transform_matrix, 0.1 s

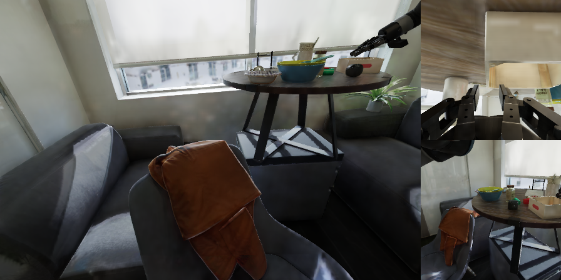R 642 -600 85, 59 58 -57, -70 71 0, 30. Camera 180 516 133, 78 -42 -46, -50 -86 -6
matrix: -0.406 -0.702 0.586 0.642 -0.401 0.713 0.575 -0.600 -0.821 -0.001 -0.571 0.085; gripper: 0.030

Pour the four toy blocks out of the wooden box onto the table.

matrix: -0.408 -0.696 0.590 0.608 -0.399 0.718 0.571 -0.602 -0.821 -0.003 -0.571 0.137
